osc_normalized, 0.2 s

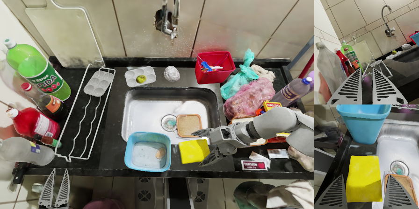R 382 -67 18, -8 55 -83, 99 14 0, 119. L 281 452 85, 99 -4 15, 3 -90 -44, 29. Camera 242 97 735, 44 1 -90, 1 -100 -1

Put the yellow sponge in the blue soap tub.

[0.002, -0.002, 0.001, 0.000, 0.000, 0.000, -1.00, -0.084, 0.102, -0.041, 0.241, 0.139, 0.192, 0.50]
